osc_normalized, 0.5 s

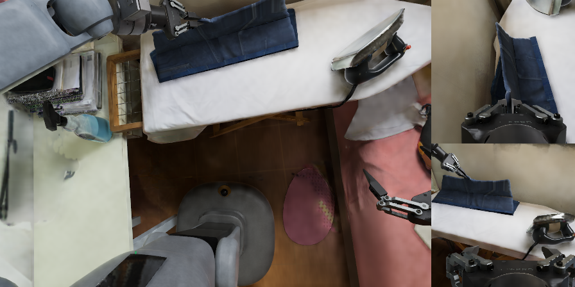R 304 -437 276, 74 34 -58, 42 -91 0, 103. L 673 -36 191, 37 -54 -75, -92 -12 -37, 9. Camera 288 -195 748, 9 19 -98, 2 -98 -19

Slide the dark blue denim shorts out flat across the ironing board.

[0.000, 0.000, 0.000, 0.000, 0.000, 0.000, -1.00, -0.633, -0.105, 0.039, -0.005, 0.040, 0.029, 1.00]
